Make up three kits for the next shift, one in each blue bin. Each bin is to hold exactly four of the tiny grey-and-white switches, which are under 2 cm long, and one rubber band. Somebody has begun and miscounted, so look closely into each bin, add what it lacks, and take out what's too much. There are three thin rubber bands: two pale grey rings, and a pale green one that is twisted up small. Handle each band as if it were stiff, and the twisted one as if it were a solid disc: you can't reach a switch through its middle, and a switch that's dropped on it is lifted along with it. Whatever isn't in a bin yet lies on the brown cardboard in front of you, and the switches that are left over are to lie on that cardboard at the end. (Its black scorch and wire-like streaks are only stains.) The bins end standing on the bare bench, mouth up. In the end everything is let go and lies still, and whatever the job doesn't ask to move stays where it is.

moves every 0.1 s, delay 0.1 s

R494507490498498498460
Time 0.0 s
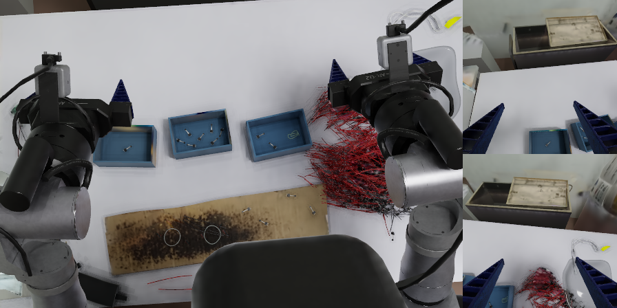C579 R552720337481557580597500523104e571716232 L442721324504557582600496498104e443717217

R488514480496497496460
R479526465491492491460e517499485
R472533455487489488460e525497487
R471537451485486486460
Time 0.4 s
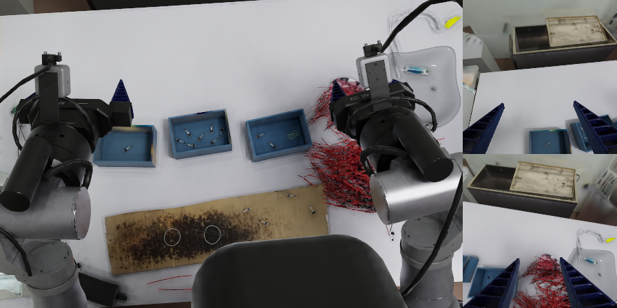C579 R545729324482568571594491532043e574716229 L442721324504557582600496498104e443717217

R468536451484484487472
R470535452484482487488e515496509
R470534453484481488500e517495516
R473536453483480489500
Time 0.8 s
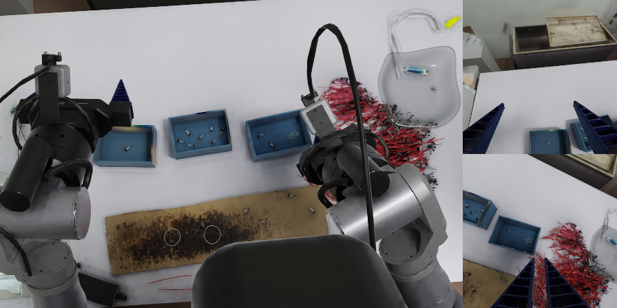C579 R533746301482587546578485560015e579715231 L442721324504557582600496498104e443717217

R471536453483479491500
R472537453484480492500e507495521
R470537453484480493500e507495523
R476536458487482494500
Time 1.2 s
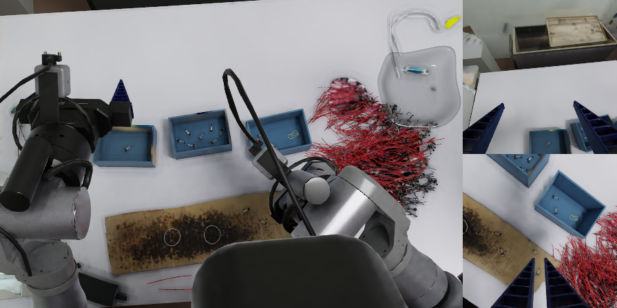C579 R522761282483597520557493582015e580714237 L442721324504557582600496498104e443717217

R476534461488485497500
R483527473492491498500e499498508
R490520483495495499500e504496513
R497510495499497499500
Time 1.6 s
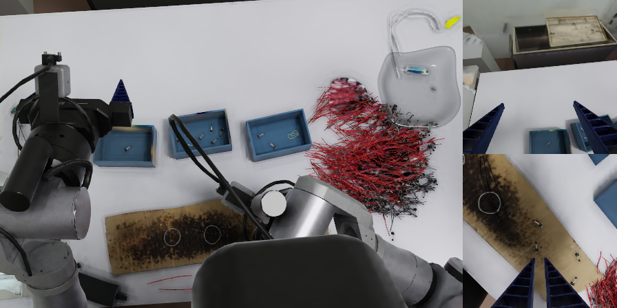C579 R516770271484598508546500589015e579714240 L442721324504557582600496498104e443717217

R499503498
hold
hold
hold
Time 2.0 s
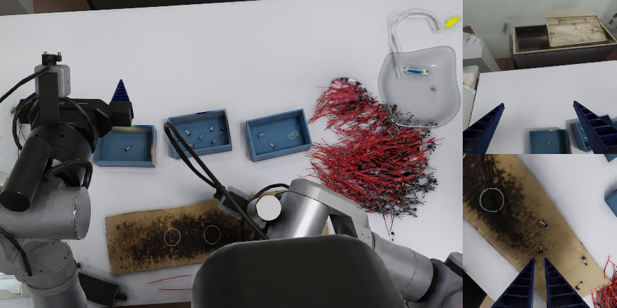C579 R516771271484598508546500589015e580713241 L442721324504557582600496498104e443717217

R500502502
R500505502
R500506502
R500506501e506495513
R500505501e508494515
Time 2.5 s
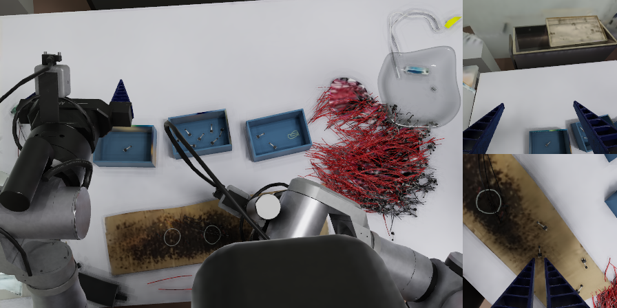C579 R515773272484598508547500589015e580713242 L442721324504557582600496498104e443717217

R501504502
R500503500
R500503500
R500504500e504496510
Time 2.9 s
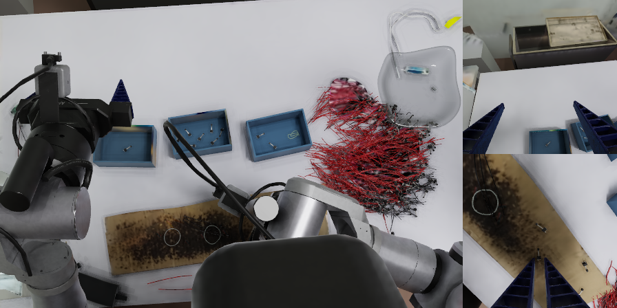C579 R516774272484598508546500589015e582711245 L442721324504557582600496498104e443717217

R500504500e505494512
R501503501
R500500500
hold
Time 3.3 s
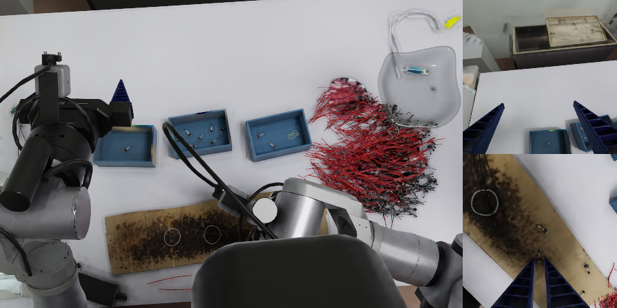C579 R515774272484598508546500589015e583710247 L442721324504557582600496498104e443717217

hold
hold
R500500500500500500485
R500500500500500500485
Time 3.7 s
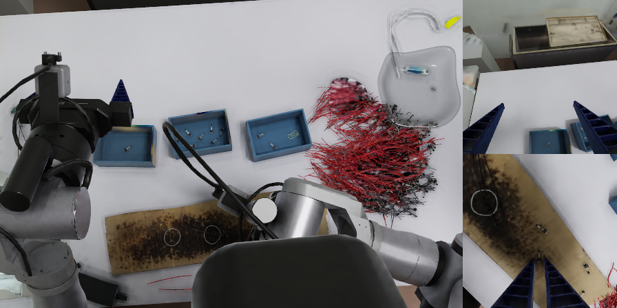C579 R515774272484598508546500589005e583710248 L442721324504557582600496498104e443717217

hold
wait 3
R502489499
R503478498
R501483500
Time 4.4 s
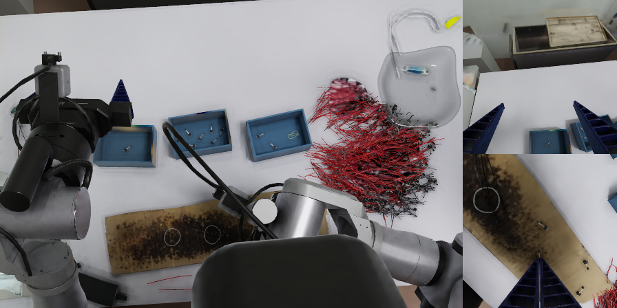C579 R516771271485599508546500589004e583710248 L442721324504557582600496498104e443717217

R500494501e504496506
Re504497505
hold
hold
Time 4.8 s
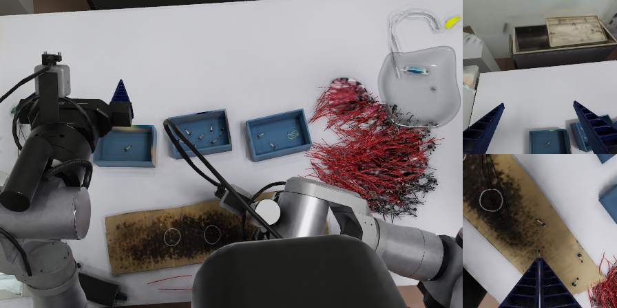C579 R517769272485598508546500589004e584709250 L442721324504557582600496498104e443717217

hold
R500493510499502500497
R502487521498504499497
R506479542498509498497
R508474553497513497497e491477545
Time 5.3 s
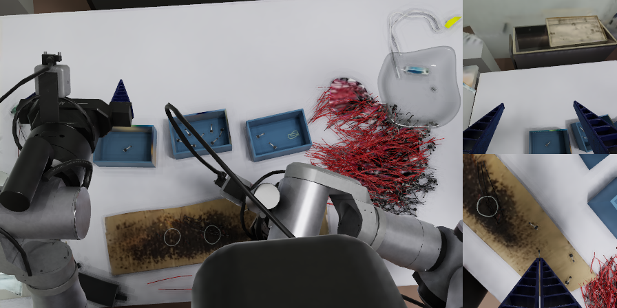C579 R517763282487599505553503585004e580705259 L442721324504557582600496498104e443717217

R509477562496517496497e489471551
R511483567496518494497
R510498557496516495497
R508510547497514496497
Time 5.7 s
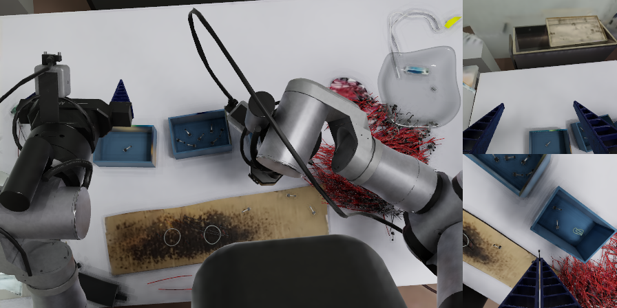C579 R520759306494600502571502570004e574697272 L442721324504557582600496498104e443717217

R506526531497512496497e487485518
R504535522498511496497e487489513
R506532510498507496497
R503524504499504498497
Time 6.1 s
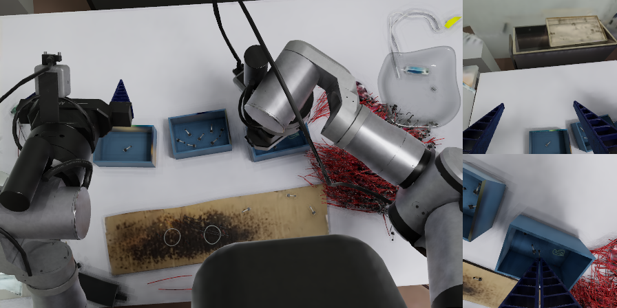C579 R520770313498600500579501561004e569694276 L442721324504557582600496498104e443717217

R501512502
R502504500
hold
hold
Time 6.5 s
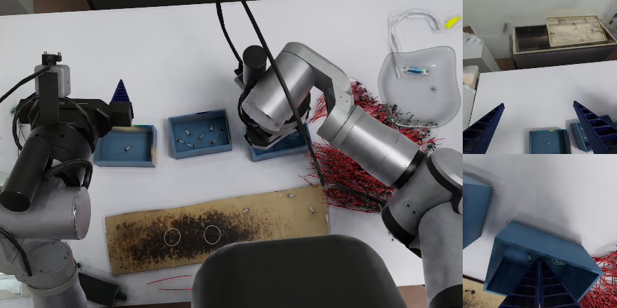C579 R520773313499600500580501560004e567694276 L442721324504557582600496498104e443717217

R501501499500500499514
R501502499500500499511
R501489498500501500508
R502476497
R505468488e520489506
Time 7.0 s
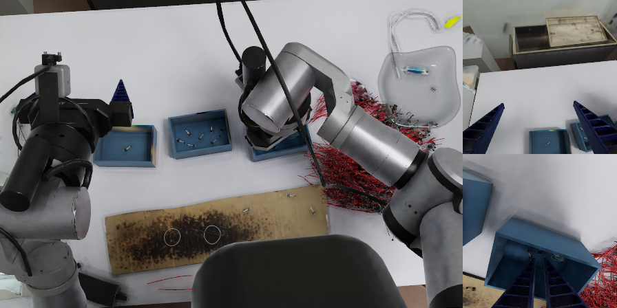C579 R521769312500600500580500559015e570694276 L442721324504557582600496498104e443717217

R508466479500501500500e527487505
R516476465501501499500
R518487454501501500500
R522505444499502500500
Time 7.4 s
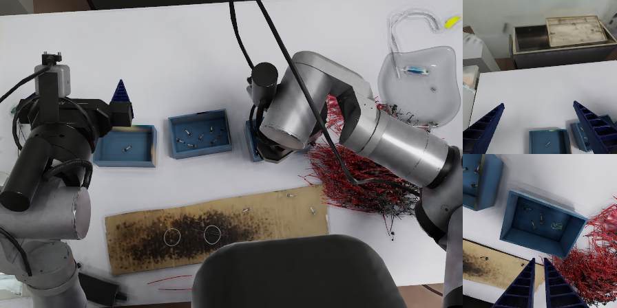C579 R528759299500600500582500557015e582692274 L442721324504557582600496498104e443717217

R523515444e539503475
R520524450499501500500e534498479
R517528459500501500500
R509524474
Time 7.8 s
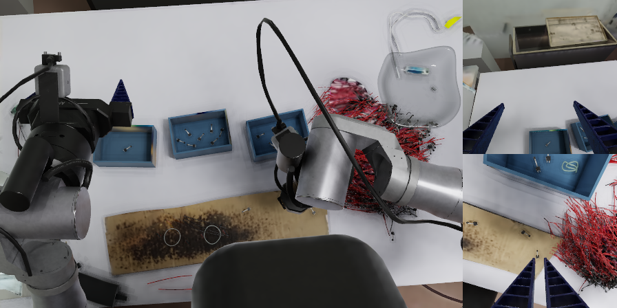C579 R537769280500600500584500554015e594694266 L442721324504557582600496498104e443717217

R505519485
R501510496e502497502
R502504498e501495505
R501500502
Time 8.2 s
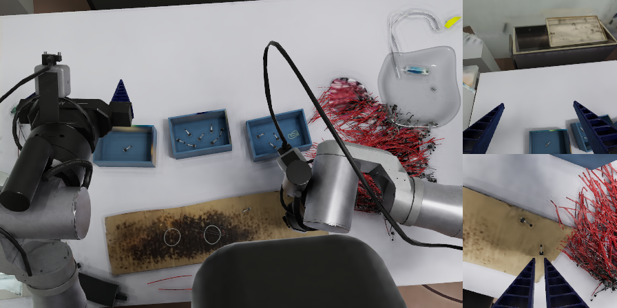C579 R538772277499600500584500554015e597695263 L442721324504557582600496498104e443717217

hold
hold
R500502501
R500505501
R500506500
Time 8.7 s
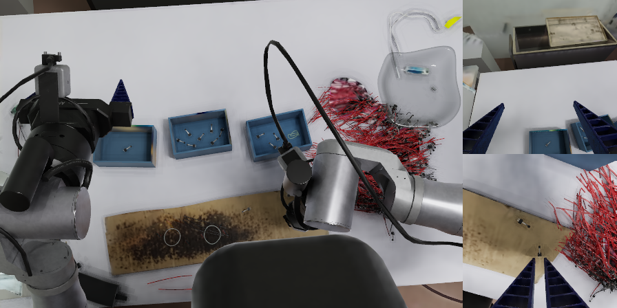C579 R538773277499600500584500554015e597694264 L442721324504557582600496498104e443717217

R500505500
R500504499e499496506
R500504500e499495507
R501503501
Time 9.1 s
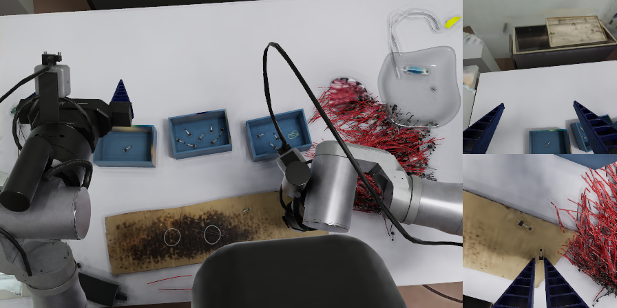C579 R538775277499600500584501554015e597694264 L442721324504557582600496498104e443717217

R501503500
R500500500
hold
R500499500
hold
R500500500500500500486
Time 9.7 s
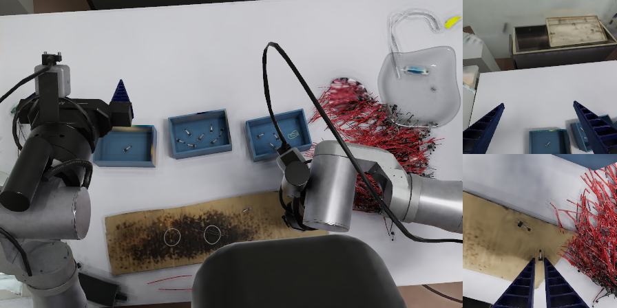C579 R538775277499600500584500554010e597693265 L442721324504557582600496498104e443717217

R500500500500500500486
hold
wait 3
R500489500
R500478500
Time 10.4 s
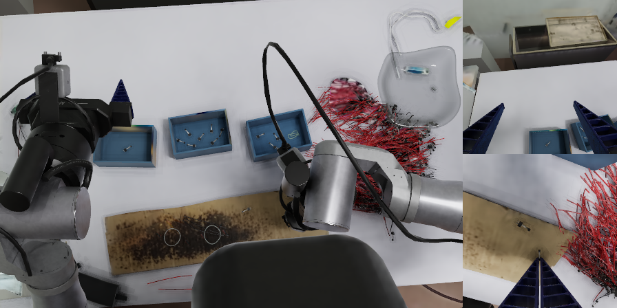C579 R538773277500600499584500554004e597693265 L442721324504557582600496498104e443717217

R499483502
R499494502
hold
hold
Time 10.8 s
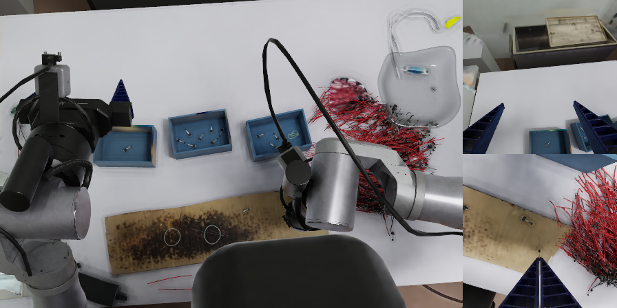C579 R538769277500600500584501554004e597690268 L442721324504557582600496498104e443717217

R499490506
R497480511
R490474532501498500497
R485474547e481478533
R481482559501498500497e474477534
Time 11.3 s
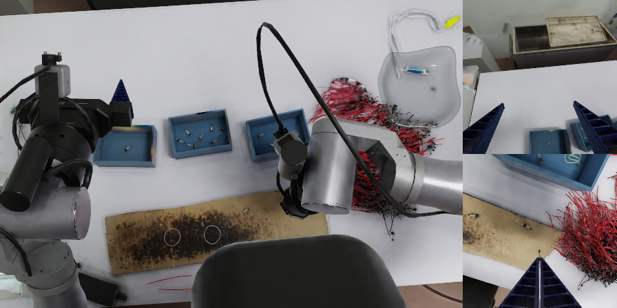C579 R534760287499600499583501556004e592687273 L442721324504557582600496498104e443717217

R482490562
R483505555500499500497
R484516551501499500497
R490529535
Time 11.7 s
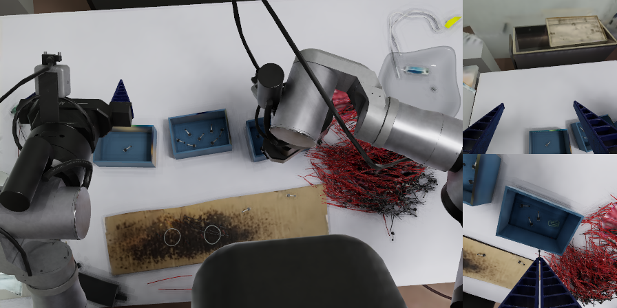C579 R525761309499600500581501559004e580683282 L442721324504557582600496498104e443717217

R494536524500499499497
R500531511
R501522505
R502512501
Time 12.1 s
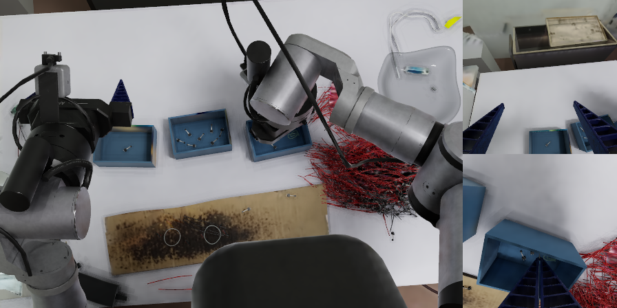C579 R523772316500600500580500560004e571685283 L442721324504557582600496498104e443717217

R501505498
hold
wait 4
R501502500500500500514
R500502500500500500511
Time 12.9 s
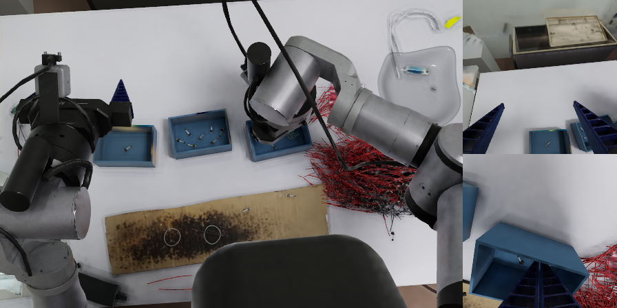C579 R523773316500600500580500560011e572685283 L442721324504557582600496498104e441717217

R502486502501500500508 L510509497497502501460e483497499
R504470503 L519517494493504502460e479496501
R518453515503500499536 L533531489486509505460
R530445523504500498536 L544538487481512506460
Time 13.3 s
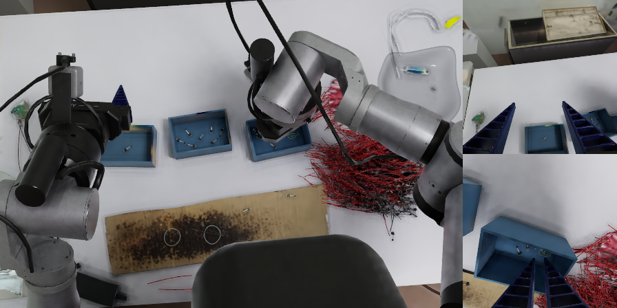C579 R529761319502600502580497560037e577680284 L451730321508569572600499490051e437715222

R544451533505500497523 L548540487479515505460e489491534
R549461537505499497500 L547540487478517504471e486487540
R553474537505501497500 L542542487478518504487
R551481536504501498500 L545541487478518502500
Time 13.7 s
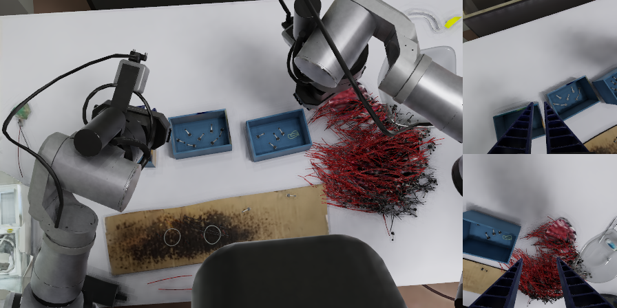C579 R546747332506600508579491560050e585672286 L469745317518586548595496470015e435712233

R538489526 L541540489481516501500e505487533
R525493518502502500500 L538538490485514500500e503486530
R510497508 L522529495490509501500
R503498503 L515520497494506500500
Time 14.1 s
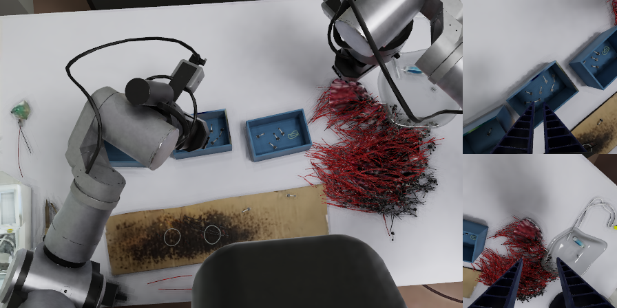C579 R558745340507599510580488559050e589668285 L484760314526594522587487453014e437708244

L507510500498503500500
R499499501 L503504499e495496504
R499499501 Le494496504
R499499501
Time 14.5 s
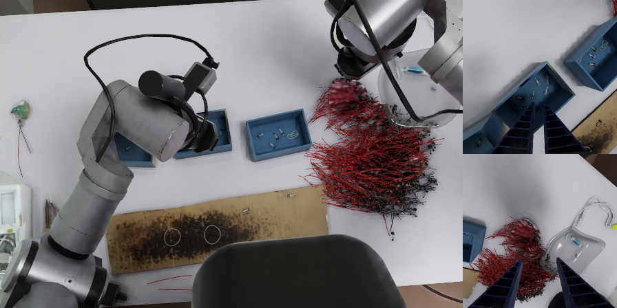C579 R558745340507599511580488559050e589668285 L485762313526594521586486452014e438708246

hold
hold
L503508502
L506516503
L507523503
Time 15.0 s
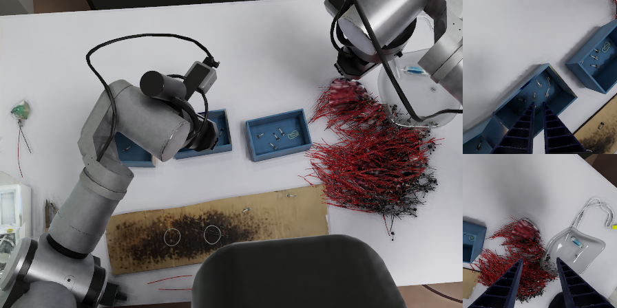C579 R558745340507599511580488559050e589668285 L487766315527594521586486452014e438707247

L507524503e500497505
L505519502e497496506
L501513502
L500507501
